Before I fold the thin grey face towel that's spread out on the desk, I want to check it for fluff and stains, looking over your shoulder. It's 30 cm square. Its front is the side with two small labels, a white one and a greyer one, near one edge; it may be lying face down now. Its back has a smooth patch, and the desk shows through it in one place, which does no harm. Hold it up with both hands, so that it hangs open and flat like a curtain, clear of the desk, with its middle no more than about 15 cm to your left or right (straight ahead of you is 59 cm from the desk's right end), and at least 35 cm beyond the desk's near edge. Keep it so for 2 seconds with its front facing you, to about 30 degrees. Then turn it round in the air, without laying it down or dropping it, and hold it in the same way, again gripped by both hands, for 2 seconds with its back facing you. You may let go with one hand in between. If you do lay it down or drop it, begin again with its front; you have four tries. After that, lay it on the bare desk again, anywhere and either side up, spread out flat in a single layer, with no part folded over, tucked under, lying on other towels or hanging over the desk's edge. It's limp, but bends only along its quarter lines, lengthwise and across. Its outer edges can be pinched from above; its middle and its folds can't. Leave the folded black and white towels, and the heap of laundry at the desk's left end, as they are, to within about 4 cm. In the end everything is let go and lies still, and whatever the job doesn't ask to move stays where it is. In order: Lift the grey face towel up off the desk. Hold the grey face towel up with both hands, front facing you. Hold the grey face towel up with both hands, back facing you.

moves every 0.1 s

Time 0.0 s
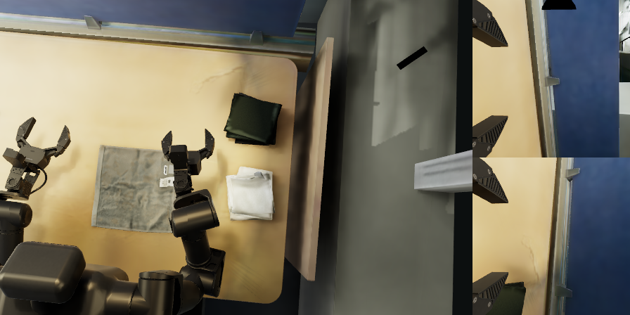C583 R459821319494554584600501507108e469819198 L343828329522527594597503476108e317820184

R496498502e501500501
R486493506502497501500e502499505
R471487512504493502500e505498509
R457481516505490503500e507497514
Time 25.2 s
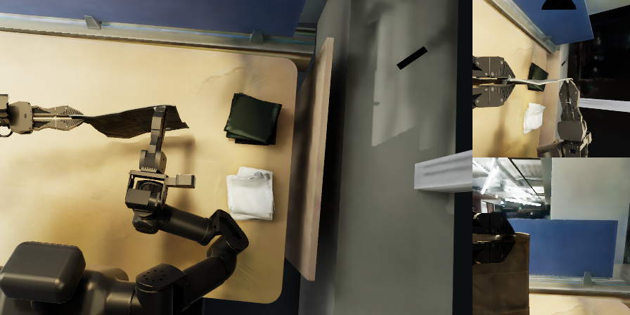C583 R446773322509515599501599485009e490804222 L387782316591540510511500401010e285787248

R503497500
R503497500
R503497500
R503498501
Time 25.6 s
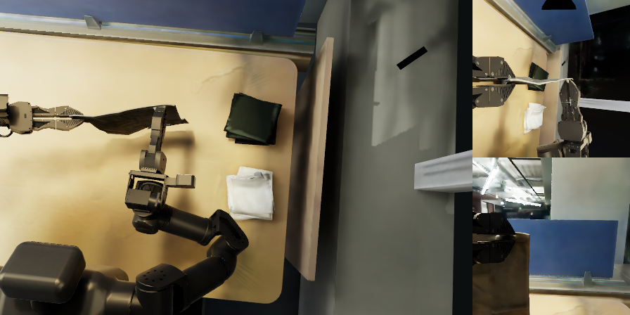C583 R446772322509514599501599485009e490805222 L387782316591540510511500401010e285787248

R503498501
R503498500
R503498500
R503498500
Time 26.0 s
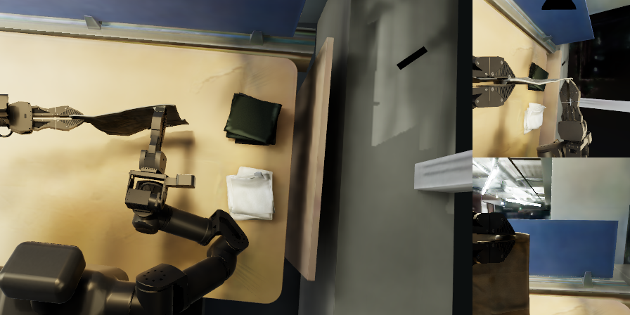C583 R446772322509514599501599485009e490805222 L387782316591540510511500401010e285787248

R503498500
R503498500
R503498500
R503498500
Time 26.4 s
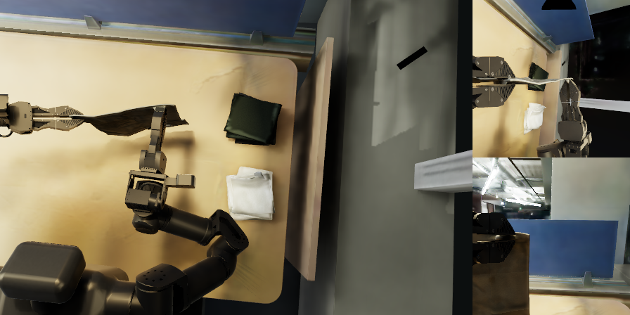C583 R446772322509514599501599485009e490805222 L387782316591540510511500401010e285787248

R503498500
R503498500
R503498500
R503498500
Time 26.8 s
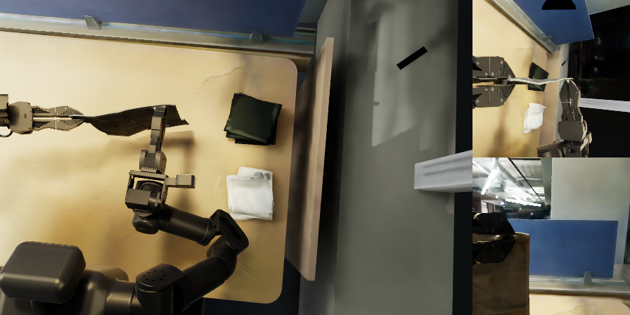C583 R446772322509514599501599485009e490805222 L387782316591540510511500401010e285787248

R503498500
R503498500
R503498500
R503498500
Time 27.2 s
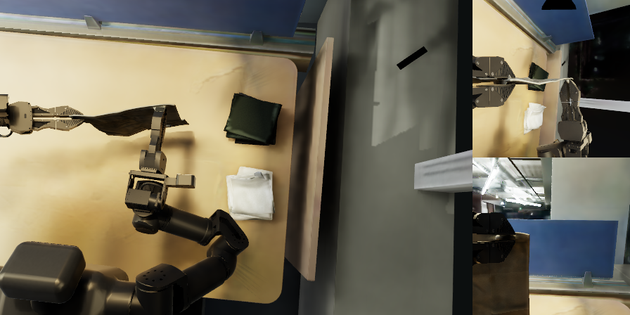C583 R446772322509514599501599485009e490805222 L387782316591540510511500401010e285787248

R503498500
R503498500
R503498500
R503498500
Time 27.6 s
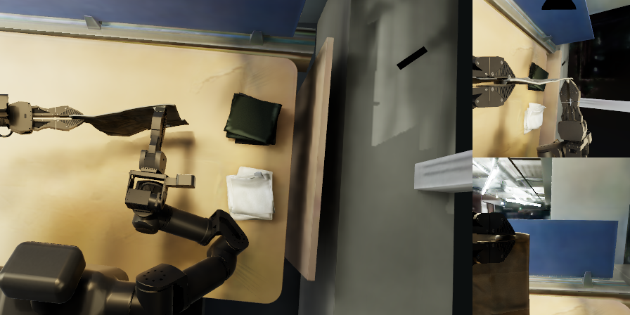C583 R446772322509514599501599485009e490804222 L387782316591540510511500401010e285787248

R503498500
R503498500
R503498500
R503498500 L499500501500500501537
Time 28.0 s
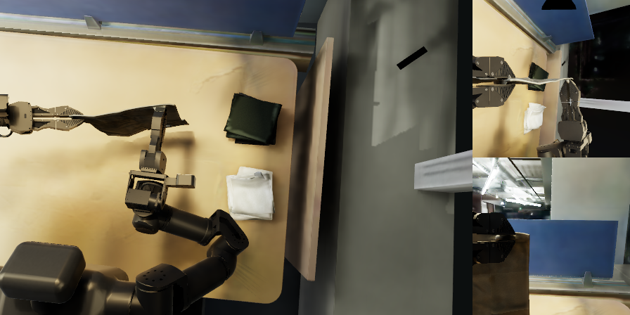C583 R446772322509514599501599486009e490804222 L387782316591541510511500401012e284787248

R503498500 L499500501500500501537
L500500501501500500530
L501500499500500500513
hold
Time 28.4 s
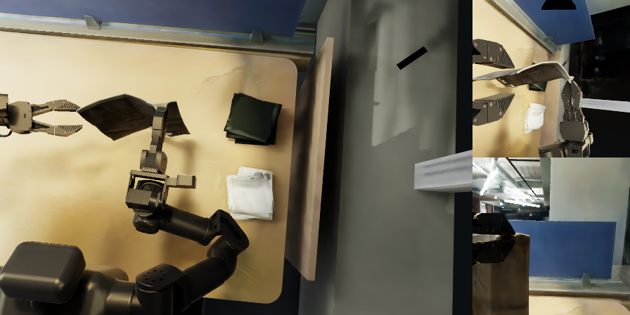C583 R447772322509514599501599486009e490804222 L386782316591541510511500401045e284787248

hold
hold
hold
R502494500501499497492 L487494498501501493540
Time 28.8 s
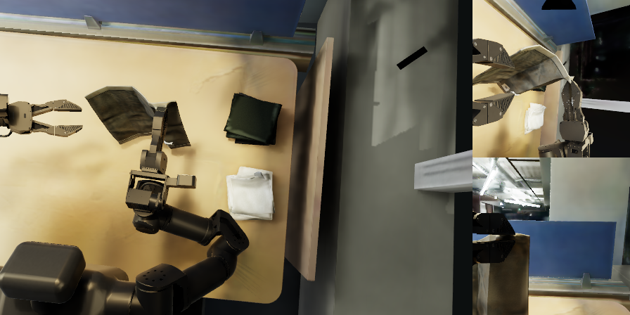C583 R447772322509514599502599486009e492804222 L386781316592539509510500401050e284787247

R505487500501497495492 L473489495501502487540
R506485500502497495492 L471494498499500489540
R508477499503493491492 L475497495499500488532
R508472498502489487492 L475498491500501484520
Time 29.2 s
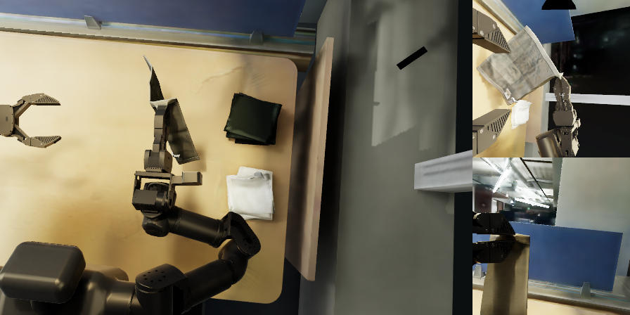C583 R448768322504513599510599487009e499798221 L377777314597524508508500400093e280790239

R512466496504488485492 L478507489500501484511
R511468495503487485492 L485510488500501485500
R511473494502487484492 L492514486499502485500
R510474494503487484492 L495516486499502486500
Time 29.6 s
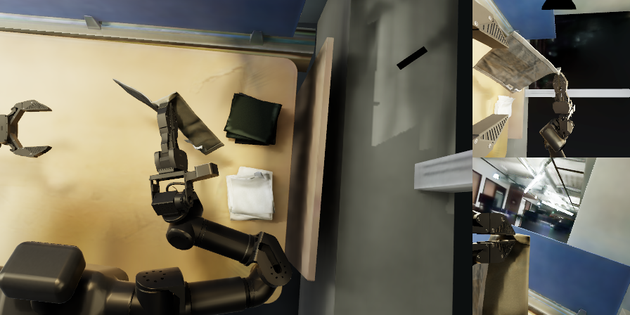C583 R452755321484510598534594496009e521765208 L371780308600499505505500400105e283800227

R509479493503488484492e519367455 L500519486499501487500
R508481493502487484492 L502519486500501488500
R506484492502486482492e484402451 L505522486499501489500
R513480493503488483492e481440453 L508523486499501490500
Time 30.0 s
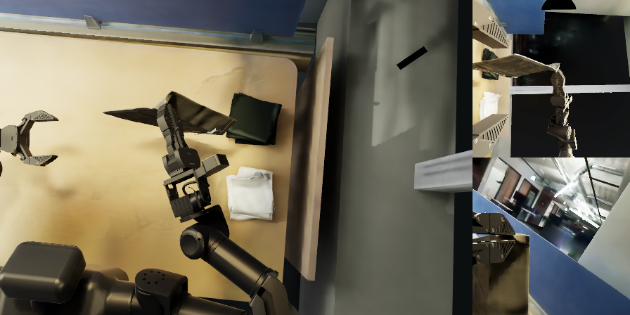C583 R452750318468512594550586506009e523725192 L371786303599484504504500400105e289808221

R514486495503490485492 L510523486499502491500
R510489495503489485492 L510522486499502492500
R507494494503488485492 L510521488499501493500
R507495494503489485492 L510520489500501493500
